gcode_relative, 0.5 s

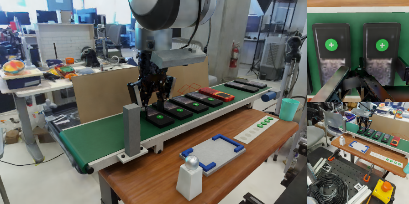R 651 130 67, 0 0 -100, -6 100 0, 53. Camera 251 422 295, 75 -55 -37, -59 -81 2

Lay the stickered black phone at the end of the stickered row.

G91 G1 X1.4 Y-0.4 Z0.8 A0.0 B-0.2 C-0.1 S66.0
